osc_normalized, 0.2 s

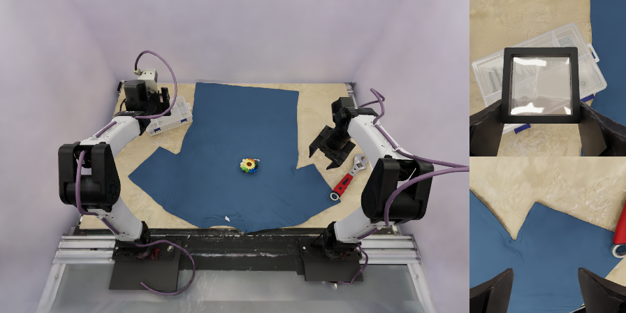R 288 -302 104, 12 -6 -99, -66 -75 -3, 66. L 497 300 152, 86 0 -51, 1 -100 2, 69. Camera -110 11 855, 48 0 -88, 0 -100 0

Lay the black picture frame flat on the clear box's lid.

[-0.019, -0.155, -0.029, -0.019, -0.016, -0.023, -0.47, 0.022, 0.016, 0.005, 0.000, -0.001, 0.016, 0.37]
